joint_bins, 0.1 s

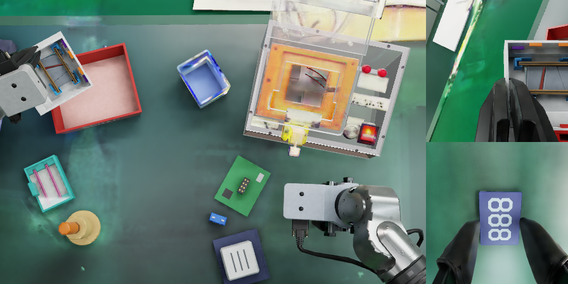R joints -15 -63 28 -21 -11 34 67, 191 -190 13, 1 26 -97, 100 -7 -1, 36. L joints -52 71 -49 27 -24 -11 -28, 400 218 152, 75 -43 -51, -66 -37 -66, 3. Camera 169 -15 859, 15 -2 -99, -1 -100 1

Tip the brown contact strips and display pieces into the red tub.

128 128 128 128 128 128 128 101 139 131 127 113 150 133 161 0
